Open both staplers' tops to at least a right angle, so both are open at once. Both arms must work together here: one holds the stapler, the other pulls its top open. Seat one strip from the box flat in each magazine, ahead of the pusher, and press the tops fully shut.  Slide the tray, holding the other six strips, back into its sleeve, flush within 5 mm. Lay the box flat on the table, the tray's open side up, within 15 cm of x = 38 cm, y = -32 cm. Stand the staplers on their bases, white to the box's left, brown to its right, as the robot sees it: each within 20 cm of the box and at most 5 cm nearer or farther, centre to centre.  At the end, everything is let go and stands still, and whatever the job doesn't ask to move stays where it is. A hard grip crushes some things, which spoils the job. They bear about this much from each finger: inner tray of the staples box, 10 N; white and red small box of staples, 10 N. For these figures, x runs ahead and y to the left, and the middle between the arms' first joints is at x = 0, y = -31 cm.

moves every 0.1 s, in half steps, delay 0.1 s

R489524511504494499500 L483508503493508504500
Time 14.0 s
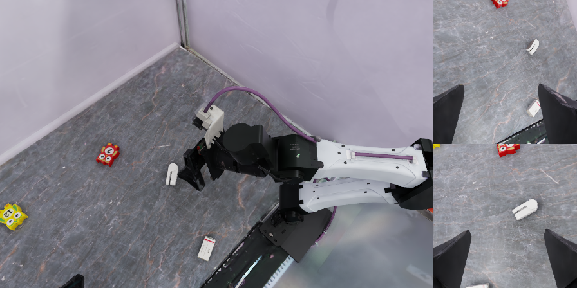C560 R484649323417542537550525583085 L432638255477535591576449540085

R474550522507486499500 L469514505486514505500
R461570532513480499500 L455522508480522508500
R464546523511480503500 L473512509486522508500
R456530515517470509500 L477506511486532511500
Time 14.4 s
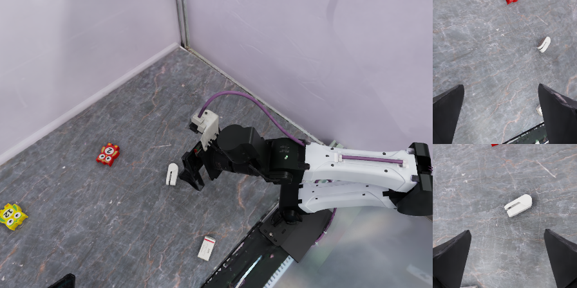C560 R483660327420548535549521584085 L426643255477543587576453544085

R450522515522462515500 L474502511484538515500
R453520518524464516500 L467498509486532517500
R454534519525460515500 L456514512481534515500
R450536515528454515500 L460522508479540515500
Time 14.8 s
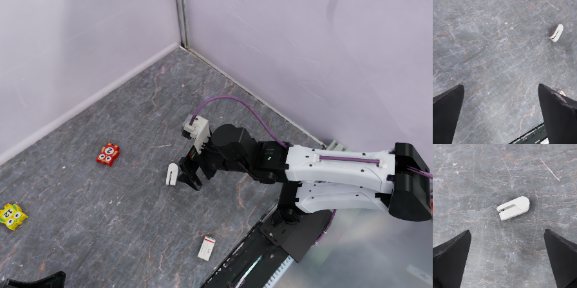C560 R479670330417549527539516591085 L420645257486551585583460539085

R456522512527458516500 L463512505483534514500
R453520512527460519500 L462504506486534517500
R447520512527460519500 L466512505484534515500
R450528515525464517500 L465510504484532515500
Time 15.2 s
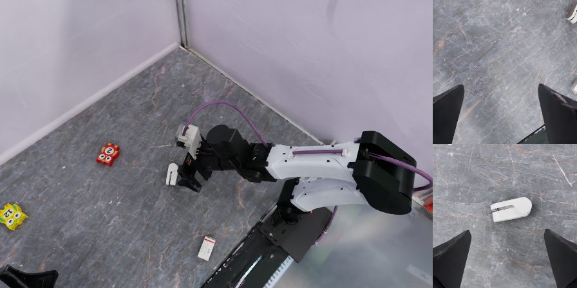C560 R475681332414549516524510597085 L412650258495561579589468531085

R455534513521472516500 L450516506480536517500
R455524508519480520500 L445526506474540517500
R460498505517486523500 L436530506471542517500
R469480505515490521500 L433536503469544516500
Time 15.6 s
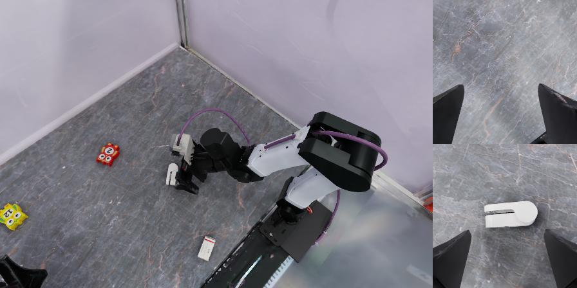C560 R471693333414550509514507599085 L404654261502570571595477520085

R474462505512492521500 L434538498466542519500
R479462504511494517500 L431540495464542521500
R486474500507494513500 L431542492463542519500
R489478500507494510500 L431544492462542518500
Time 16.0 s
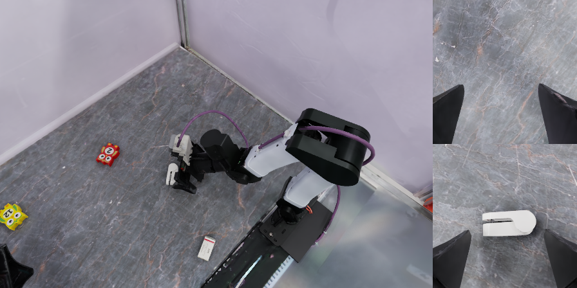C560 R469692334411545509512504599085 L392660264508581558599487504085

R492482500506496509500 L432546490462542518500
R494488500503498506500 L434546489460542516500
R497494500 L438546488460542516500
L437546489459542515500
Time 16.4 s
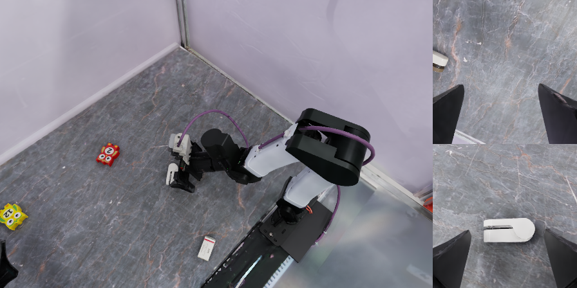C560 R468690334409541508510502599085 L379668265509590542599495488085

L439548489459542515500
L439548489457544513500
L438550488457544513500
L434550486457542513500
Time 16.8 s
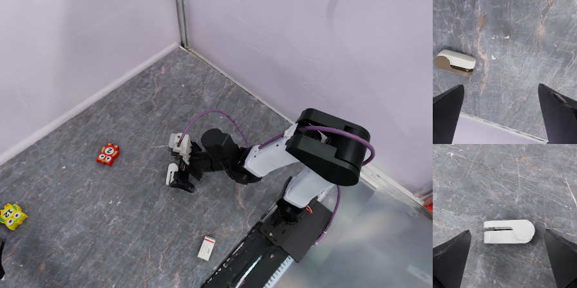C560 R467689334409540508510502600085 L367676267506597524595501470085

L458534482466532508500
L458534482467528507500
L461530482472526505500
L455530488473526507500
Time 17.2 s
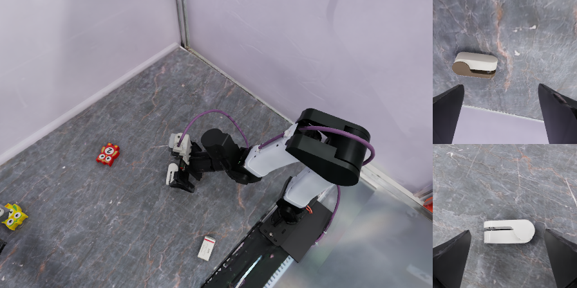C560 R467689334409541508510502600085 L358682268502600509590502456085

L471530484476522501500
L480526483477518500500
L486518483482514498500
L486516486483512500500
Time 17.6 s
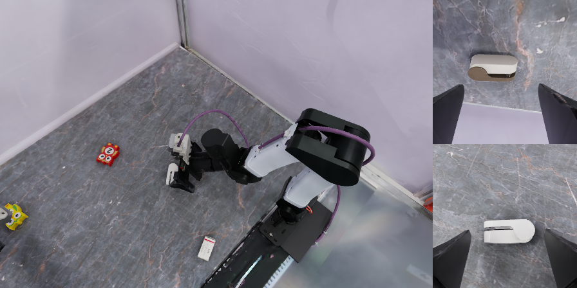C560 R467689334409541508510502600085 L351688269498600501586502448085

L490516484484510498500
L493516484485510496500
L496514484486510497500
L495512486487508496500
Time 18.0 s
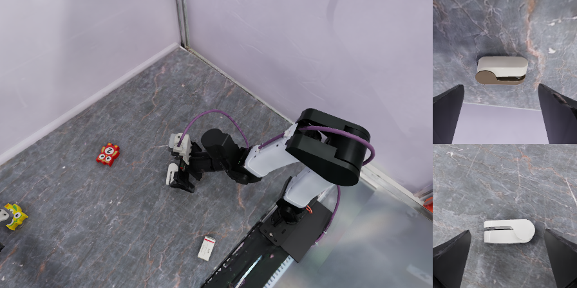C560 R467689334409541508510502600085 L348690269496600497583502445085

L499512484487508496500
L497512486487506496500
L506510483489506494500
L510504485489504494500
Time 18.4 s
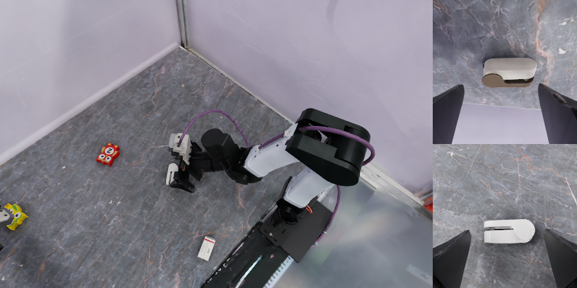C560 R467689334409541508510502600085 L345692270495600495582501443085

L512500483492504494500
L513500485492502494500
L512500483492502494500
L512500486492502494500
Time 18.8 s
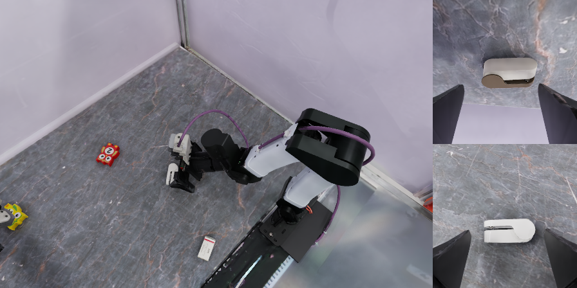C560 R468689334409541508510502600085 L345692269495600494581500442085

L507500490496502496500
L504502496
hold
hold
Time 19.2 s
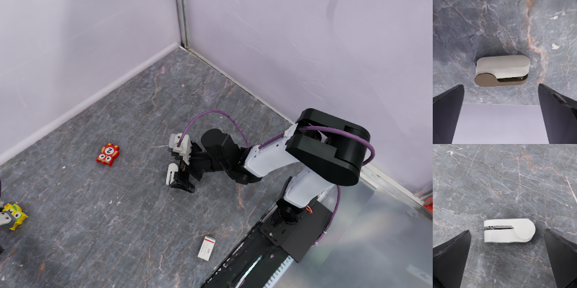C560 R468690334409541508510502600085 L347692268497600491581497441085

hold
hold
R493508501501498501500
R487516504501498504500
R486516505 L499498501
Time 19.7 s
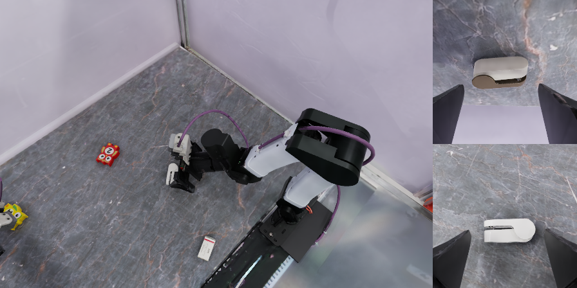C560 R467690334409541508510502600085 L347693267498600491581496441085

R484518504 L497496503
R484508504503496506500 L497494503
R482506504503496509500 L496490504
R482508504503498506500 L496490504
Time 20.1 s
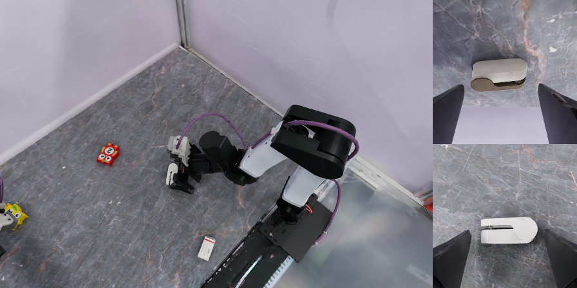C560 R467694334410542508510503600085 L347693267498600490581496441085

R480508503504496507500 L497490503
R480506503504496507500 L497490503
R480500505503498509500 L497490503
R483494505503498509500 L497490503
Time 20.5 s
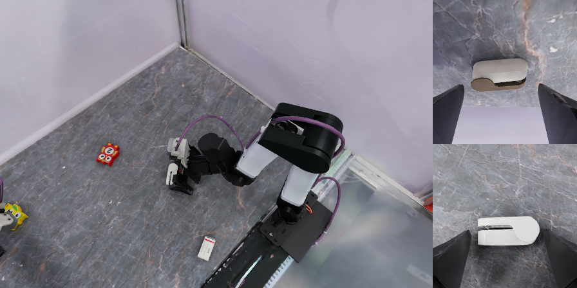C560 R466697335410543507510503599085 L347693267498600490581496441085

R484488504503498509500 L497492503
R484488504504498507500 L497492503
R486490503503498506500 L497492503
R487492504503498506500 L497492503
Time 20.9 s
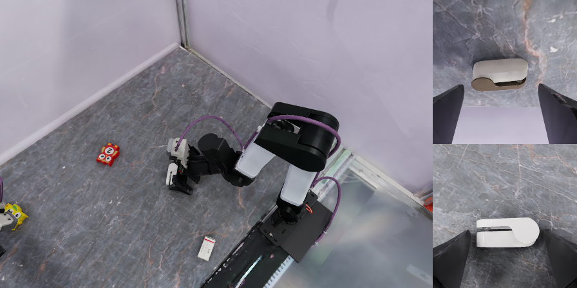C560 R466697335410542508510503599085 L347693267498600491581496441085

R489492503503498506500 L499494501
R489492503 L500496500
R490490501
R493492501
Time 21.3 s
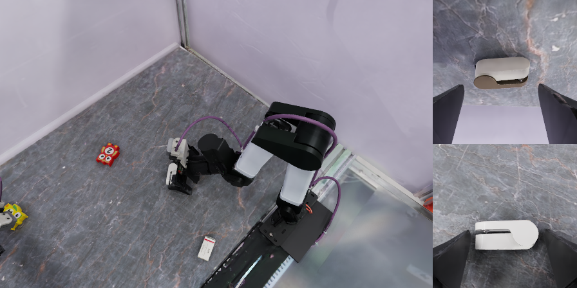C560 R465697336409541508510502600085 L347693268497600491581497441085

R496496499
hold
R501502499
R501504499 L501504499
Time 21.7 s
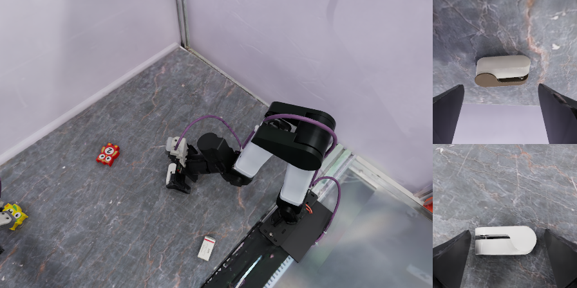C560 R464696336408539508509502600085 L346692268497600492581498441085

R503504497 L503504497
R501504499 L503504497
L503504497
hold
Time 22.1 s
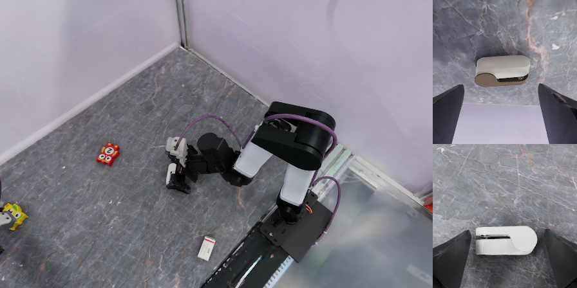C560 R464696336408539507509502600085 L347692268497600492581497441085

hold
hold
R501502499499500499469
R501502499500500500469
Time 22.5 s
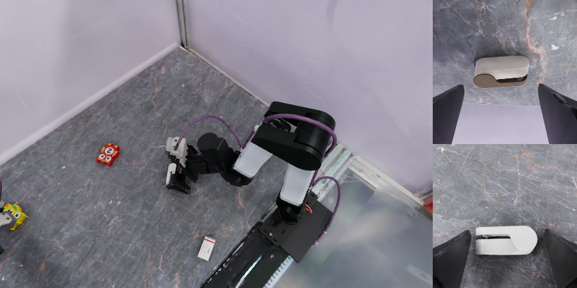C560 R464696336408539507509502600081 L347692267497600491581497441085

R501502499500500500478
R503502500500500500490
R503502500500500500490
R501502499500500500490
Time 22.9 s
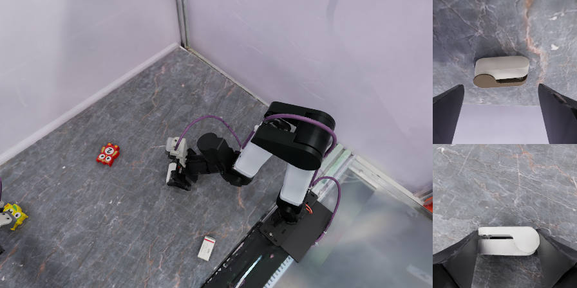C560 R464696335408539507509502600065 L347692267497600491581497441085

R503480500
R503458500
R499440496504496496490
R492422491511492495490
R480434483520482489490
R482460473527474479490
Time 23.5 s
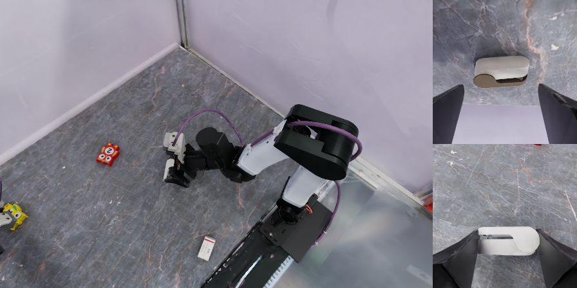C560 R462687335408538506506499600065 L347692267497600491581497441085

R485488467532470472490
R488496467534470469490
R486490469537468472490
R485484473540470475490
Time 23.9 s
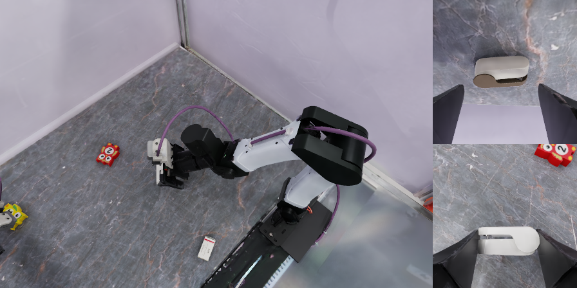C560 R458683329411546496489487598065 L347692267497600491581497441085

R483482477541470477490
R486486477543470475490
R488492479543470475490
R486500480543468472490
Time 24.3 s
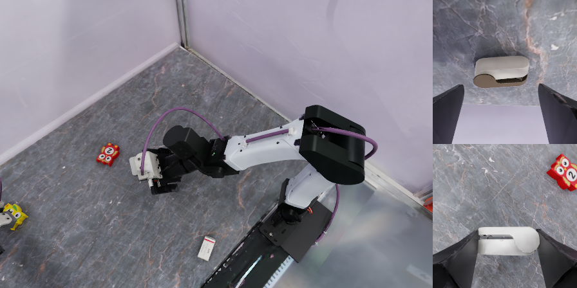C560 R453679323417554490471471591065 L347692267497600491581497441085

R489508480541468471490
R489508480541468471490
R490506479543470472490
R490504479543468475490
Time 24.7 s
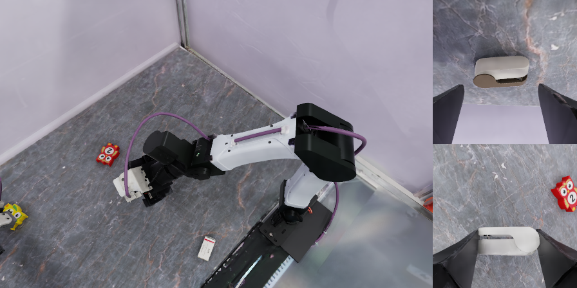C560 R448678318425564487452460578065 L347692267497600491581497441085

R490506481543468475490
R490506484543468475490
R490506484544468474490
R490506484544468474490
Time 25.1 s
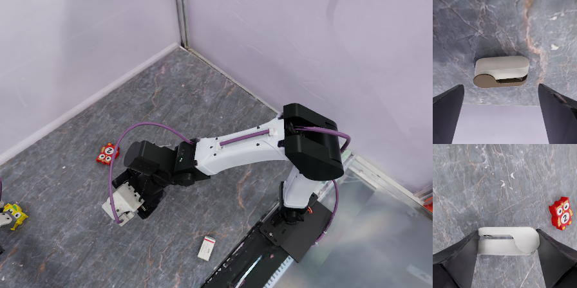C560 R444678313433573487436452560065 L347692267497600491581497441085

R492506483544468474490
R495508486543468472490
R495510486543468472490
R496510487543468472490
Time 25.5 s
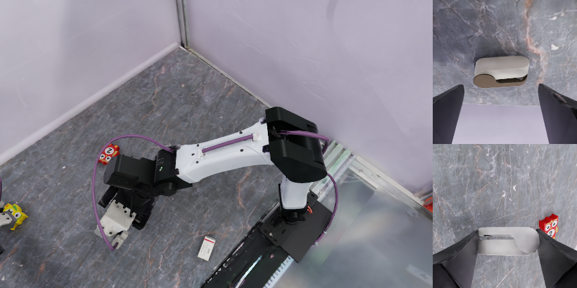C560 R440679308442581490423450539065 L347692267497600491581497441085

R496512487544468474490
R497512489544466474490
R497512489544466474490
R496512490546466472490
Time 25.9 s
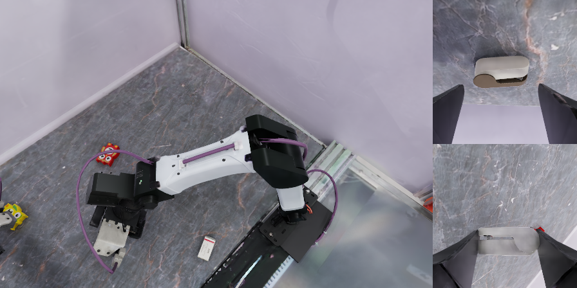C560 R436681302451587495413453516065 L347692267497600491581497441085

R496512490546466472490
R497514491546466472490
R499516493546466472490
R500516494547466471490
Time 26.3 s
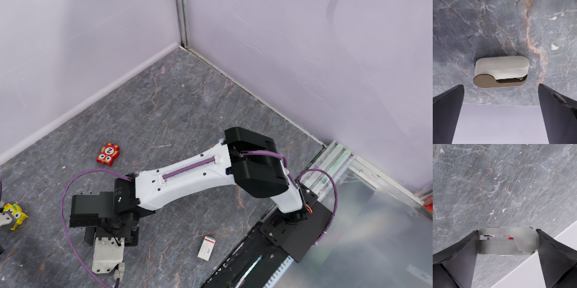C560 R431683297459591503409460493065 L347692267497600491581497441085

R500516494547466471490
R499518493549466472490
R499522493549466472490
R496526493549466472490
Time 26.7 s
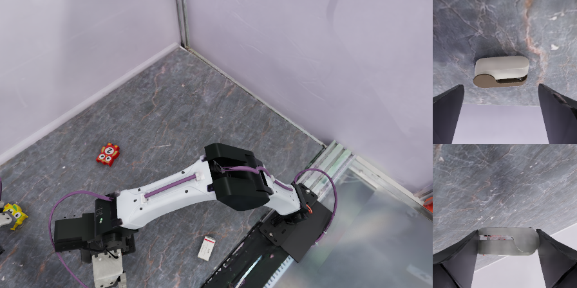C560 R427686293466593512409471471065 L347692267497600491581497441085

R492530491550466471490
R490530493547468471490
R500520503540474475490
R510520510533480479490
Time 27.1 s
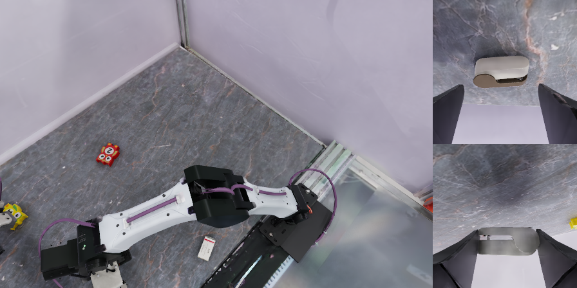C560 R422693287471593523414485452065 L347692267497600491581497441085

R517516517530486482490
R512514519526490486490
R508514514523490486490
R511510514521492488490
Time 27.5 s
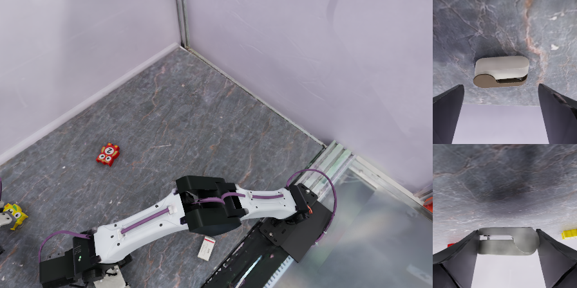C560 R421697286474592528417493445065 L347692267497600491581497441085

R512506516519494490490
R515504519516496490490
R515502519514498492490
R515506519514500492490
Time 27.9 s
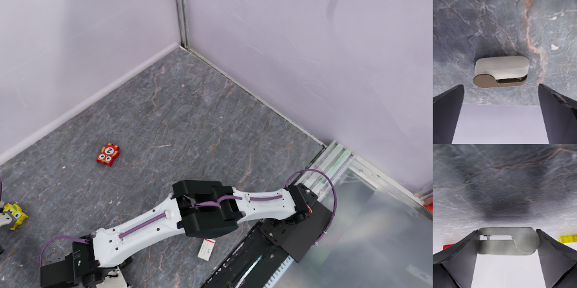C560 R420699285474592530418496443065 L347692267497600491581497441085

R517512520513500493490
R515510519513500493490
R515506519513500493490
R515502519513500493490
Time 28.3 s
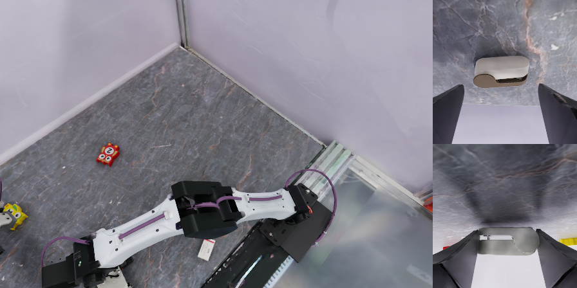C560 R420700285474592530418496442065 L347692267497600491581497441085

R515502519513500493490
R515502519513500493490
R515500519513500493490
R515502519511500492490
R517504514509498492490
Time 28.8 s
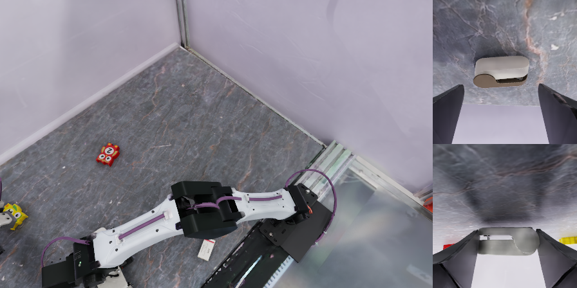C560 R420700286474591532418497443065 L347692267497600491581497441085

R515504510507498493490
R511502506
R506498503
R501496499
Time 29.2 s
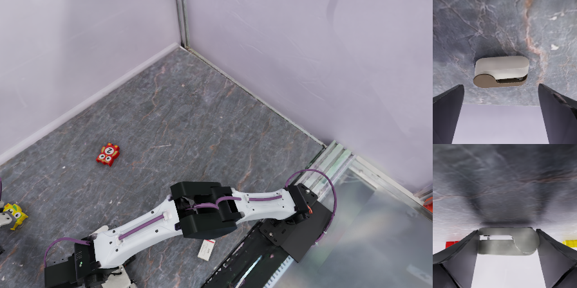C560 R422701288477591535419502442065 L347692267497600491581497441085

R499496499
R497496497
R497496497
R497496497
R497496497
R497496497
R497496497
R499496499
hold
R499496499499500501520
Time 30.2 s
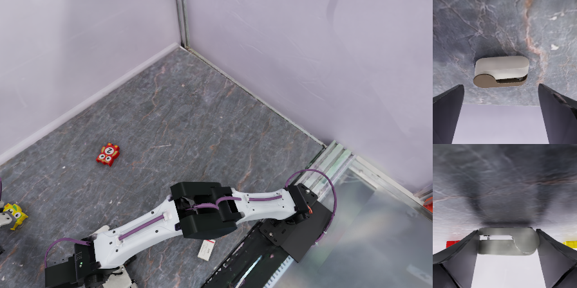C560 R423701288477591536419502442065 L347692267497600491581497441085

R500496500499500501520
R500496500499502501518
hold
hold
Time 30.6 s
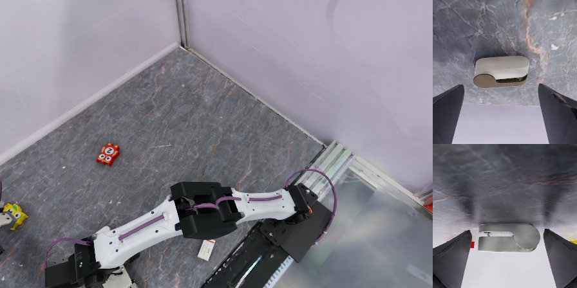C560 R423701288477591536419502442084 L347692267497600491581497441085

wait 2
R500472500 L499496499
R499448501 L499490499
R499424501 L499490499
R496406501 L496490501
R503398506 L494492503
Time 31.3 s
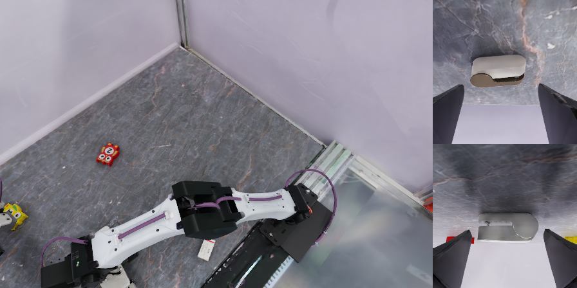C560 R422697288477591536419502442084 L347692267498600490581496441085

R513396510496504501500 L493492504
R539408523491514506500 L493494504
R560422536487524510500 L494494506
R564444535484526510500 L494494506
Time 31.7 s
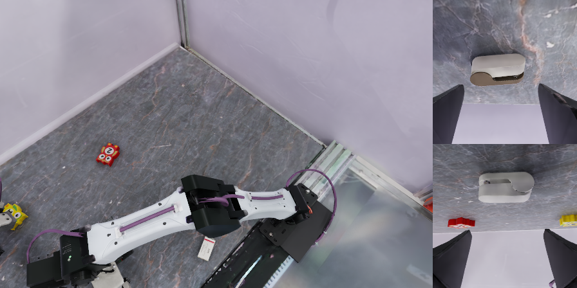C560 R424684288476591535418501443084 L347691267498600490581496441085

R562452538481532515500 L494498503
R553462540477536519500
R546478536478534518500 L500506500
R547472538478536521500 L501508499
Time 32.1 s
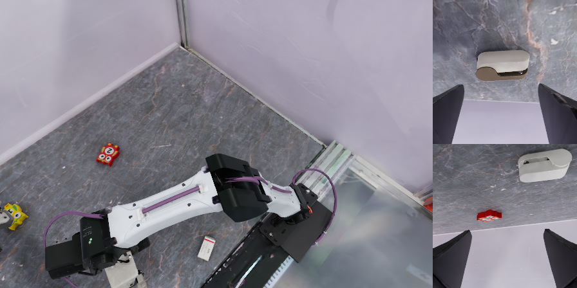C560 R436677294478591534412496454084 L347690268496600492581498441085

R548466535477536525500 L501508499
R542472529478532521500 L501508499
R546468533477534522500 L501508499
R546468536476536524500 L501508499
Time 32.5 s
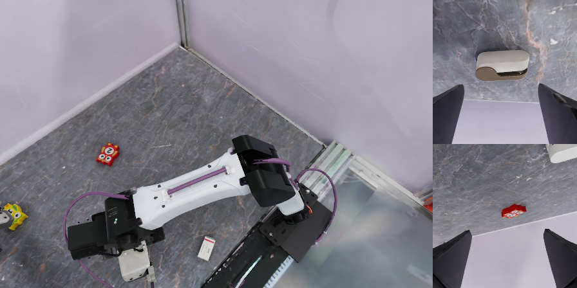C560 R446672300476592531406486467084 L347690268497600492581498441085

R545480532477534519500 L501508499
R548476535477534519500 L501508499
R546474533476536524500 L501508499
R542484529478532521500 L501508499
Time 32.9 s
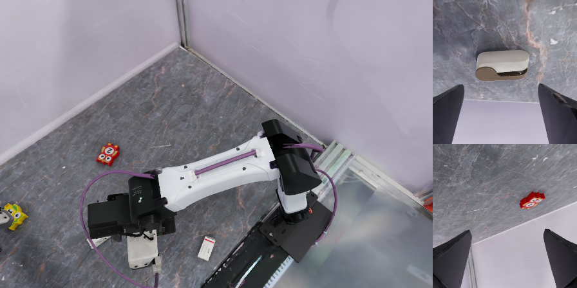C560 R454668306473592528404477483084 L347690268497600492581498441085

R549480533478534521500 L501506499
R549476533477536522500 L500506500
R542484529478532518500 L499504501
R546482533477534519500 L499504501
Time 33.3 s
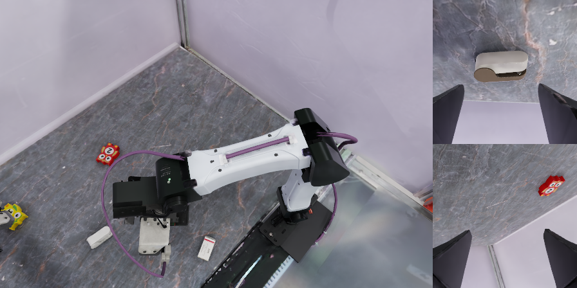C560 R464664312469592526405469499084 L347690267497600491581497441085

R549482533477534519500 L499504501
R545490529479530515500
R549484530478532518500
R553484532476534518500
